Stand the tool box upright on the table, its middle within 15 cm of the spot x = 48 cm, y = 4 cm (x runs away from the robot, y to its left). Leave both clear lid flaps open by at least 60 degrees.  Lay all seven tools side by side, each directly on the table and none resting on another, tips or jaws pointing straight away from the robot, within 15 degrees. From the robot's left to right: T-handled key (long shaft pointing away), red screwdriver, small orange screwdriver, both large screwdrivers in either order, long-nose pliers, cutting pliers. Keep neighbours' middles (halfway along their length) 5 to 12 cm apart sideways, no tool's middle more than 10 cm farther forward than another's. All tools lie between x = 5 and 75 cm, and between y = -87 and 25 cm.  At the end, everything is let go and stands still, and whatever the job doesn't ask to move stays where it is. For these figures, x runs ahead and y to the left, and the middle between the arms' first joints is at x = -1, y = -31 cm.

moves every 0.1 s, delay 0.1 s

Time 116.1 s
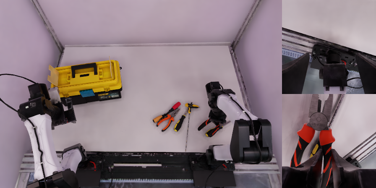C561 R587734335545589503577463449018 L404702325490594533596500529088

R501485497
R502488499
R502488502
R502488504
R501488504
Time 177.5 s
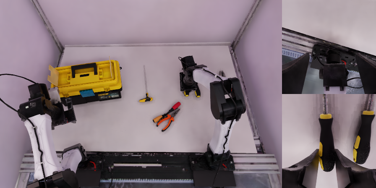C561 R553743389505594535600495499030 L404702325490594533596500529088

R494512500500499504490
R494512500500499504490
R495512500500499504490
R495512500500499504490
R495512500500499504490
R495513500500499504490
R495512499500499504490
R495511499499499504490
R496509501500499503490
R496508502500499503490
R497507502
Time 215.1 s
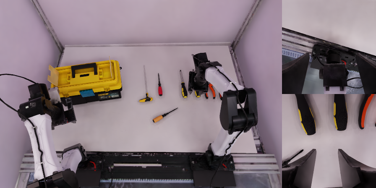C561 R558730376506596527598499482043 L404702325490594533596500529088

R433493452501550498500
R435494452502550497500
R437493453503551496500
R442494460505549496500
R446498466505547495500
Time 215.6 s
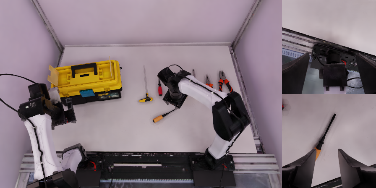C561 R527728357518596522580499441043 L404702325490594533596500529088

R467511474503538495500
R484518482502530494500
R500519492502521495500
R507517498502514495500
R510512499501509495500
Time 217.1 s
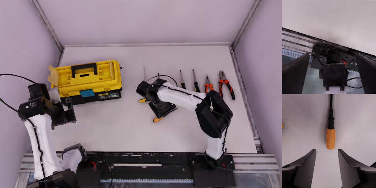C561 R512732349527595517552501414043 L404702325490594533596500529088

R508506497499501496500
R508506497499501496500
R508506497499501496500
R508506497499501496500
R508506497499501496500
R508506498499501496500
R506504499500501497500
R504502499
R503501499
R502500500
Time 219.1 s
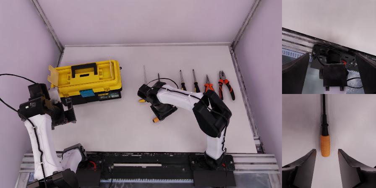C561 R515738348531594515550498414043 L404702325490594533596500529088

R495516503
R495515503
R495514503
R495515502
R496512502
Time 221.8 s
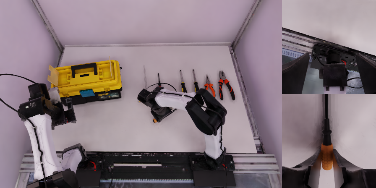C561 R514747348530594516550499413021 L404702325490594533596500529088

R498445502
R497442502
R499445500
R503462497
R505475496
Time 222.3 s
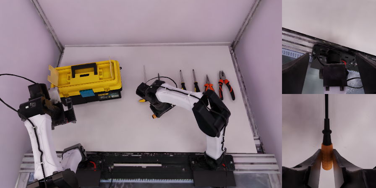C561 R513733349530594517550499413021 L404702325490594533596500529088

R504483497
R501484499
R500484500
R499484501
R498485501
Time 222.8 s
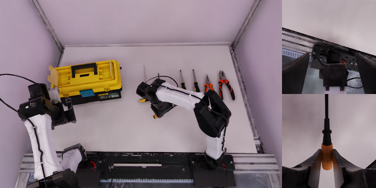C561 R514733348532594515550497413021 L404702325490594533596500529088

R498485502
R498485502
R498485502
R498485502
R498485502
R498485502
R499488501
R500492500
R501497499
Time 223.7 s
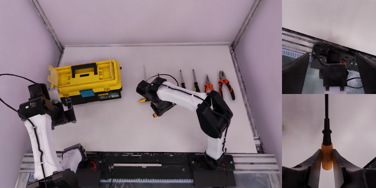C561 R514729348530594516550499413021 L404702325490594533596500529088

hold
hold
hold
R503500509499494500490
R507501518499489501490
R516502539498475502490
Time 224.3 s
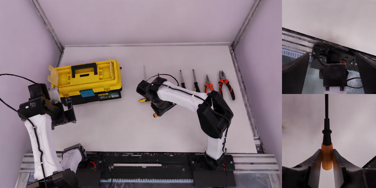C561 R514729348530594516553498415021 L404702325490594533596500529088

R522504559499464504490
R526506576500452504490
R525507584501444504490
R521509586502438503490
R518514587503435502490
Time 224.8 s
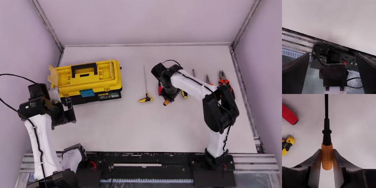C561 R527728369521595524579497439021 L404702325490594533596500529088

R514523574503441501490
R509528563504448501490
R501532544505462502490
R494535530505474503490
R490532521505484504490
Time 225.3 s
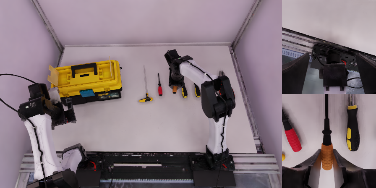C561 R536735390507595531599496489021 L404702325490594533596500529088

R492532514503490504490
R494532510502494503490
R495532508501495503490
R496528507501496503490
R495524507501497503490
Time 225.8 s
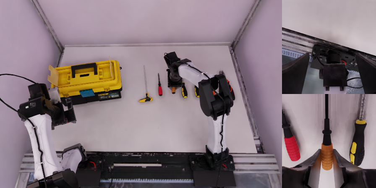C561 R535741393504594534600496498021 L404702325490594533596500529088

R495521506501497503490
R496518505501498503490
R496518505500498503490
R496517504500498503490
R496517504500498503490
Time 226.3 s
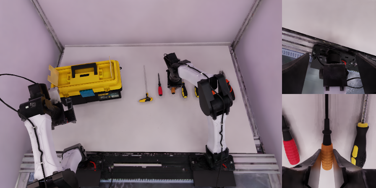C561 R535743394504594534600496498021 L404702325490594533596500529088

R496516504500498503490
R496516504500498503490
R496516504500498503490
R496516504500498503490
R496516504500498503490
R497515503500498503490
R498511503
R499503504
R498500504
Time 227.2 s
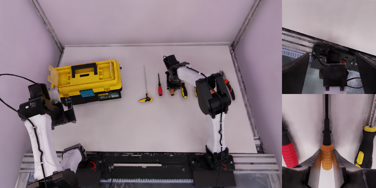C561 R534747394502594533600498500021 L404702325490594533596500529088

R499500503
R500500502
hold
hold
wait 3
R500500501501500500518
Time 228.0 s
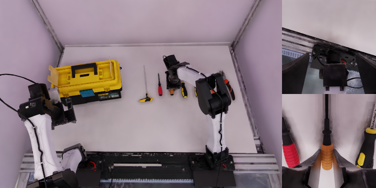C561 R534747394501594534600499501021 L404702325490594533596500529088

R500500501500500500518
R501500501500500500517
R500499501
hold
hold
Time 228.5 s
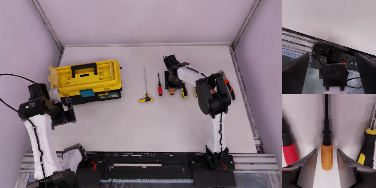C561 R534747394500594534600499501038 L404702325490594533596500529088

hold
R500495500
R500492500
R500479500
R500467500
R506454494500503500500
R511443488501506501500
R526445470500513501509
R537448456500519502509
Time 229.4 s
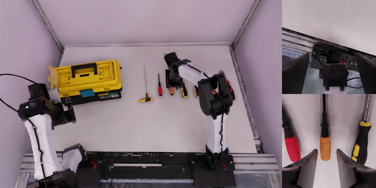C561 R535740393501595532600499500039 L404702325490594533596500529088

R548461441498524502513
R554474431495528501507
R554481430495529501512
R553483431495530500508
R553483431495530500512
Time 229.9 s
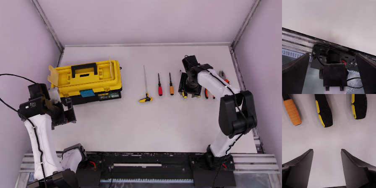C561 R552728372506595530596502473057 L404702325490594533596500529088

R554483432495530500508
R554485430495530500512
R553487427493529500508
R551488425492528500512
R550489424491527501508
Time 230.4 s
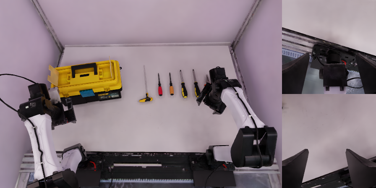C561 R573721348514596525580504440074 L404702325490594533596500529088

R546491426491525502511
R540492428490522503506
R527495441491514503507
R515497453491508504500
R502500470492501504500
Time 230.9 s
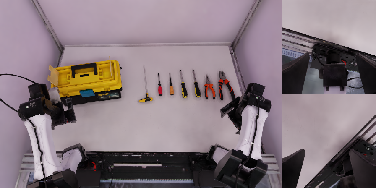C561 R594716325521597514550502414088 L404702325490594533596500529088

R495502482494497504500
R493502489496497503500
R494501491497498502500
R494501492497499502500
R494501492497499502500
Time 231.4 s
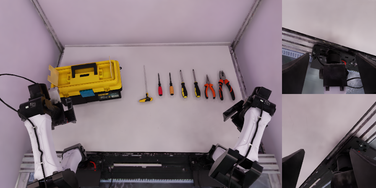C561 R594716322520597512552500414088 L404702325490594533596500529088

R494501492497499502500
R494501492497499502500
R494501492497500502500
R494501492497500502500
R494501492497500502500
R494501492497500502500
R495501492497500502500
R495501492497500502500
R495501493497500502500
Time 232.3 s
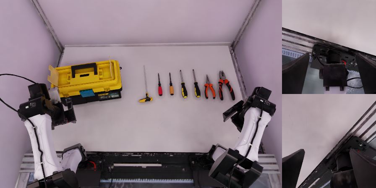C561 R594716322519597512552500415088 L404702325490594533596500529088

R496501494
R496501495
R496501495
R496501495
R496501495
R496501495
R497501495
R497501496
R498501497
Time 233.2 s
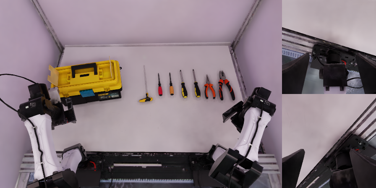C561 R593716321518598510552499415088 L404702325490594533596500529088

R498500498
R498500498
R499500498
R499500498
hold
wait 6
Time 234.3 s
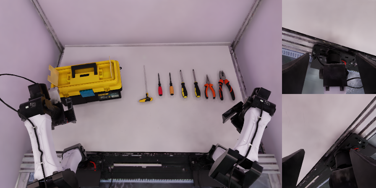C561 R593716320518598509552499415088 L404702325490594533596500529088

hold
hold
hold
hold
hold
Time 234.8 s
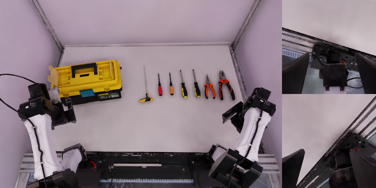C561 R593716320518598509552499415088 L404702325490594533596500529088

done
